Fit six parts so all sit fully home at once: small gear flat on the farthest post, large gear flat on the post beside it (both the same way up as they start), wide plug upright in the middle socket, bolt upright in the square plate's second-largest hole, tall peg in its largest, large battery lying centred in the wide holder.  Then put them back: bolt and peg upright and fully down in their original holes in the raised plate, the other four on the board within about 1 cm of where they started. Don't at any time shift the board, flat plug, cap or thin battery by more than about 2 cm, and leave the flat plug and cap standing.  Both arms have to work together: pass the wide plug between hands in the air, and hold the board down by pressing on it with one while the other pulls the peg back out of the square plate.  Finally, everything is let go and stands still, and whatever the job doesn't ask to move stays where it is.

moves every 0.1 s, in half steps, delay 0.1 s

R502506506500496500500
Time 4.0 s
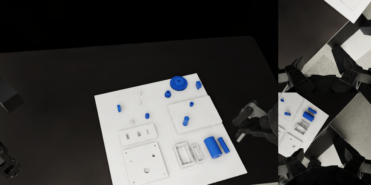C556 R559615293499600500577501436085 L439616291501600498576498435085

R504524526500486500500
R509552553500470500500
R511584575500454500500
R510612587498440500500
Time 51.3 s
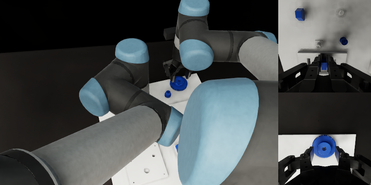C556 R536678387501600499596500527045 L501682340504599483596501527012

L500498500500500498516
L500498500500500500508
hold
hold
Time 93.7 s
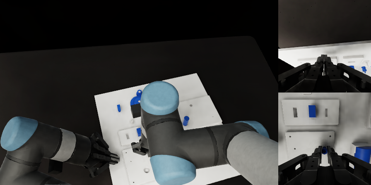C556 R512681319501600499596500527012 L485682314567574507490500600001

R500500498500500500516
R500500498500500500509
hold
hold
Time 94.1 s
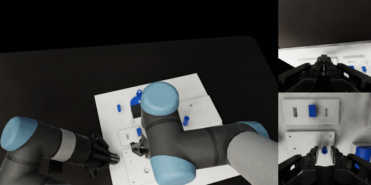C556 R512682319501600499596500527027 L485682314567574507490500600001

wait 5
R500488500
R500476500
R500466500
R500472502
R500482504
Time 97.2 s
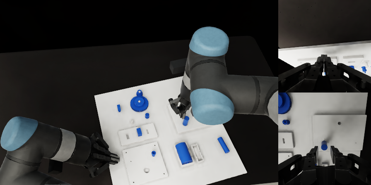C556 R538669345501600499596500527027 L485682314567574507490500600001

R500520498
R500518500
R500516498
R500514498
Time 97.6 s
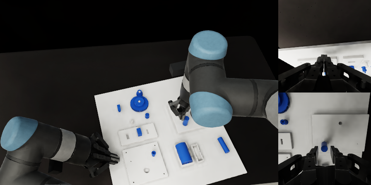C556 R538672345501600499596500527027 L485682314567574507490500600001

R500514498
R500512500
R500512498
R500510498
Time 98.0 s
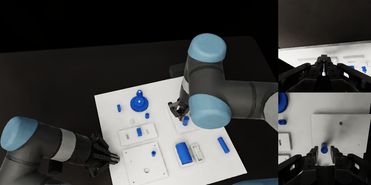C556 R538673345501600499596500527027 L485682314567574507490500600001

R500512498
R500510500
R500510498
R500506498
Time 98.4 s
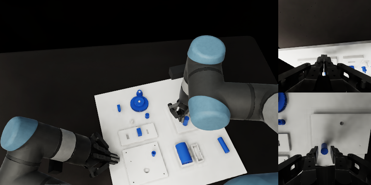C556 R538675345501600499596500527027 L485682314567574507490500600001

R500506498
R500506500
R500508500
R500508498
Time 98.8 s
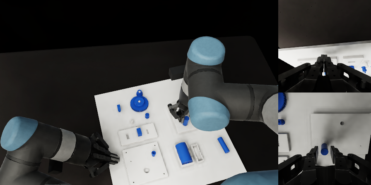C556 R538676345501600499596500527027 L485682314567574507490500600001

R500508498
R500508498
R500506500
R500506498
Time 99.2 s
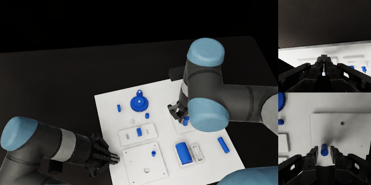C556 R538677345501600499596500527027 L485682314567574507490500600001

R500506498
R500508498
R502506500
R500506500
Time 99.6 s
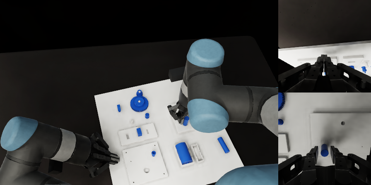C556 R538677345501600499596500527027 L485682314567574507490500600001

hold
hold
hold
hold
R502500500500500502473
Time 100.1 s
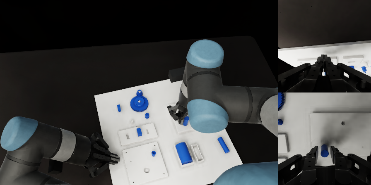C556 R538678345501600499596500527027 L485682314567574507490500600001

R502500498500500502473
R500500498500500500473
R498500498500500500485
R500500498500500500485
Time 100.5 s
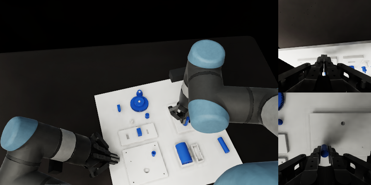C556 R538678345500600499596500527015 L485682314567574507490500600001

R500500500500500502485
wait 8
R500496500
R500490502
R500484502
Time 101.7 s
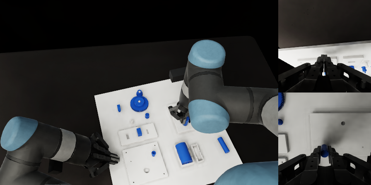C556 R538678345500600499596501527015 L485682314567574507490500600001

R500480502
R500476502
R500474502
R500472504
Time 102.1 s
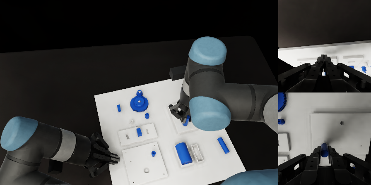C556 R538675345500600499596501527015 L485682314567574507490500600001

R500472504
R500478504
R500486504
R500492504
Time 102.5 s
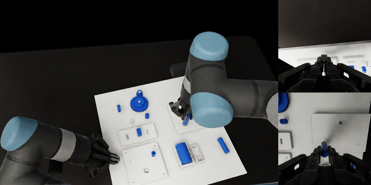C556 R538672345499600499596501527015 L485682314567574507490500600001

R500492504
R500494504
R500496504
hold
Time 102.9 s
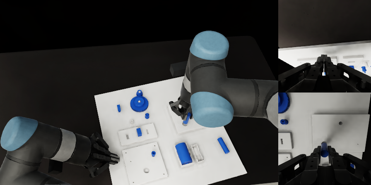C556 R538672345500600499596501527015 L485682314567574507490500600001

hold
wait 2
R453494461494500500490
R359486362482500497490
R291478264472500494490
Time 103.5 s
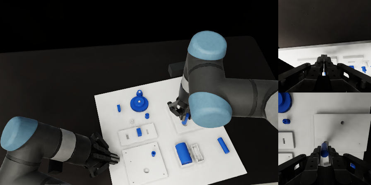C556 R533671341500600497596501527015 L485682314567574507490500600001

R350486316480500495490
R413490366486502495490
R471500448494502498490
R477500456494500498490
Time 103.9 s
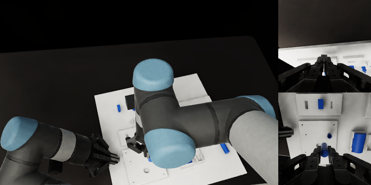C556 R508668312503599486596501527015 L485682314567574507490500600001

R500502496
R502502498
hold
hold
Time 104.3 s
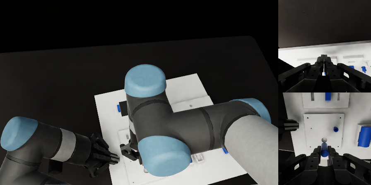C556 R507668309503599485596501527015 L485682314567574507490500600001

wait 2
R500508498
R500514498
R500518498
R500518498
R500518498
R500518498
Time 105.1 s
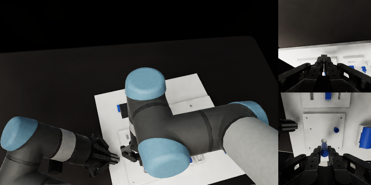C556 R507671309503599484596501527015 L485682314567574507490500600001

R500514498
R500512498
R500512498
R500512498
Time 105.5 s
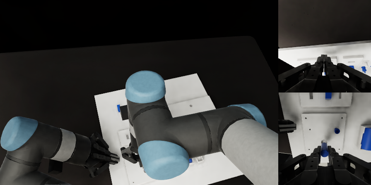C556 R507673309503599484596501527015 L485682314567574507490500600001

R500510498
R500508500
R500510500
R500510498
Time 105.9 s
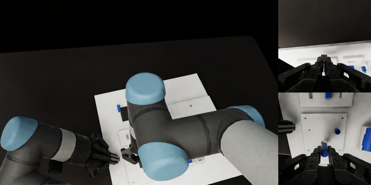C556 R507674309503599484596501527015 L485682314567574507490500600001

R500508498
R500508498
R500508500
R500508500
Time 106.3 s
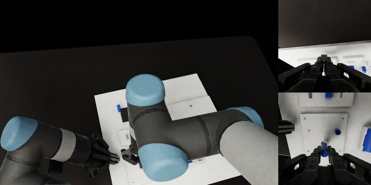C556 R507675308503599484596501527015 L485682314567574507490500600001

R500506500
R500506498
R500506500
R500504502
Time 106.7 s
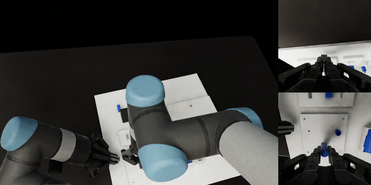C556 R507676309503599484596501527015 L485682314567574507490500600001

R500504504
R498502504
R498502504
R500502504
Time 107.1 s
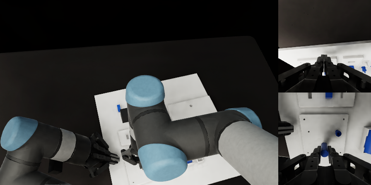C556 R507676309503599484596501527015 L485682314567574507490500600001

R500502502
R500502500
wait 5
R500502498504500500490
R500502496508500501490
R500500496510500503490
R500498496510500503490
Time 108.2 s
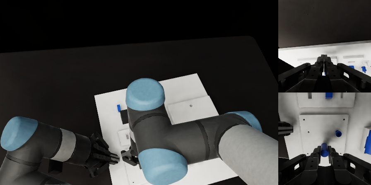C556 R507677309503599487596501527015 L485682314567574507490500600001

R500498496510500503490
R500498496512500503490
R500498496512500503490
R500498496512500503490
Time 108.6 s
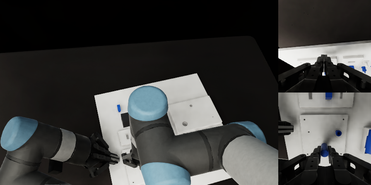C556 R507677308501600493596500527015 L485682314567574507490500600001

R500498496510500503490
R500500496506500502490
R500502498
hold
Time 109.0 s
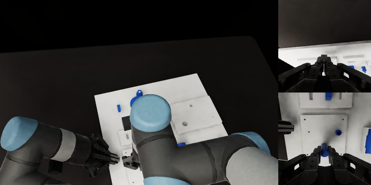C556 R507678308500600499596500527015 L485682314567574507490500600001

hold
hold
R500500498500500500516
R500500498500500500516
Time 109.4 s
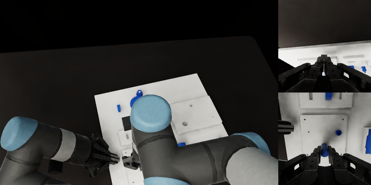C556 R507678308500600499596500527015 L485682314567574507490500600001

R500500498500500500516
R500500500500500500510
hold
hold
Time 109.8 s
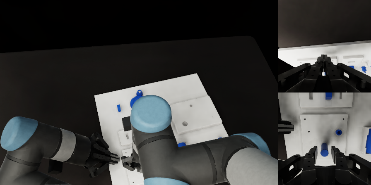C556 R507678308500600499596501527031 L485682314567574507490500600001

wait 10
L500502500
L500504500
L500506500
L500506500
L500504500
L500504500
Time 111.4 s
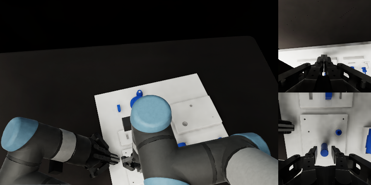C556 R507678308500600499596500527031 L485683314567574507490500600001

hold
L500504500
L500504500
L500504500
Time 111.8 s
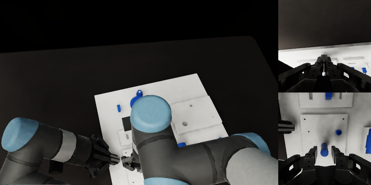C556 R507678308500600499596500527031 L485683314567574507490500600001

hold
hold
hold
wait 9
R500500500500500500469
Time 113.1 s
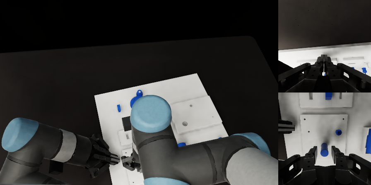C556 R507678308500600499596500527031 L485683314567574507490500600001

R500500500500500500469
R500500500500500500469
R500500500500500500484
R500500500500500500485
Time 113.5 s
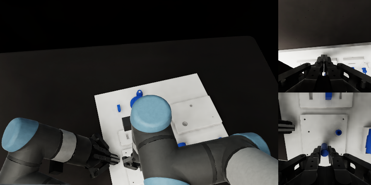C556 R507678308500600499596500527015 L485683314567574507490500600001

R500500500500500500485
R500500500500500500485
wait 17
R500494500
R500490502
R500480502
R500476502
R500470500
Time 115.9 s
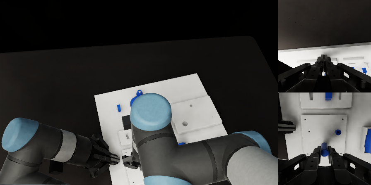C556 R507676308500600498596500527015 L485683314567574507490500600001

R500470500
R500470500
R500470502
R500470502
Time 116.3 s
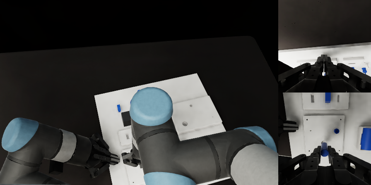C556 R507671308500600498596500527015 L485683314567574507490500600001

R500470500
R500480500
R500490500
hold
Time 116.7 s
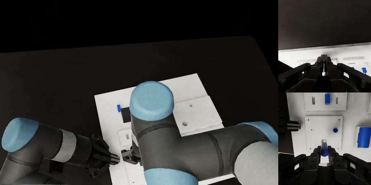C556 R507667308500600498596500527015 L485683314567574507490500600001

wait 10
L500498500
L502494502
L502484502500500502540
L502478502500500502540
L500482500500500500540
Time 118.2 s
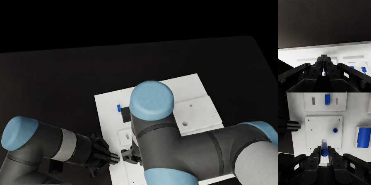C556 R507667308500600499596500527015 L485682314566575507490500600008

L502492500500500500537
L502498500500500500524
L502498500500500500512
hold
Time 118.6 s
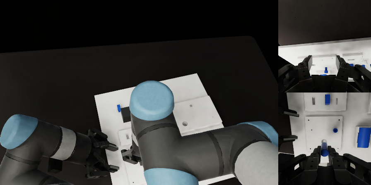C556 R507667308500600499596500527015 L485680314566575507490500600051

hold
hold
hold
L490490501
L462470497
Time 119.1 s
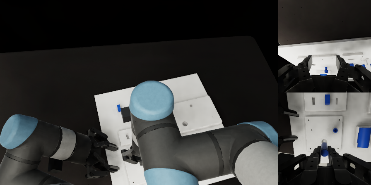C556 R507667308500600499596500527015 L485680314566575506490500600052

L431444489
L413426480
L416428474
L439448476
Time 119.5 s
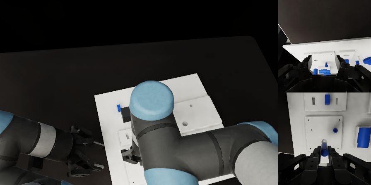C556 R507667308500600499596500527015 L474671312566575506490500600052

L469476486
L492494493
hold
hold
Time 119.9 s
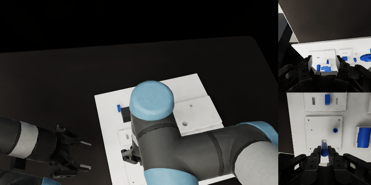C556 R507667308500600499596500527015 L468666310566575507490500600052

hold
R512502525498500500490
R550506586490500497490
R604516657482500499490
R651530695476500500490
R665540677478500503490
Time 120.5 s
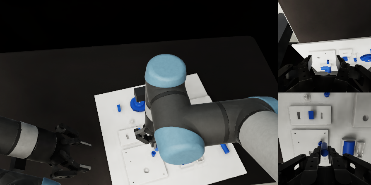C556 R518668326501600492596502527015 L468666310566574507490500600052

R628536621484500503490
R565522554492500501490
R517510511
R500506498
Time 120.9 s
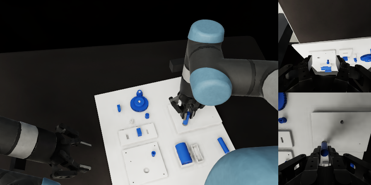C556 R538673346499599484596505526015 L468666310566574507490500600052

R500504498
R500504498
R500504498
R500504498
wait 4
R500504500
R500504500
R500506500
R500506498
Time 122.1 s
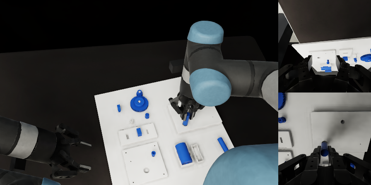C556 R538674346499599483596505526015 L468666310566574507490500600052

R500506498
R500504500
R500504500
R500504502
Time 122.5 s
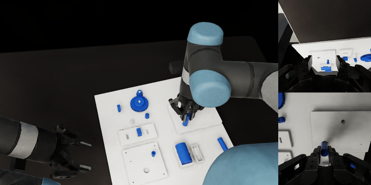C556 R538674345499599483596505526015 L468666310566574507490500600052

R500504502
R500502504
R500502504
R500502506
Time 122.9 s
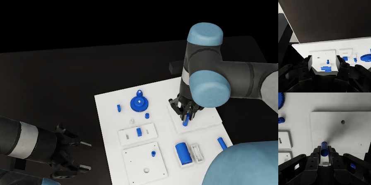C556 R538675346499599483596505526015 L468666310566574507490500600052

R500504504
R500504504
hold
R500502500
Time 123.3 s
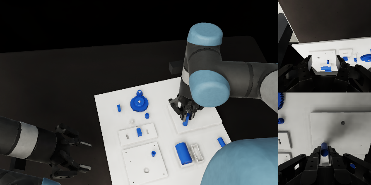C556 R538675346499599483596505526015 L468666310566574507490500600052

hold
hold
hold
hold
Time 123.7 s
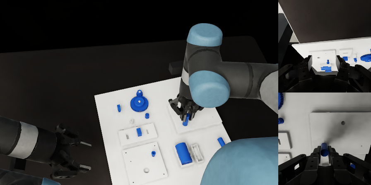C556 R538676346499599483596505526015 L468666310566574507490500600052

R500498500504500500490
R500498498506500500490
R500498498510500501490
R500498498510500501490
R500498498512500501490
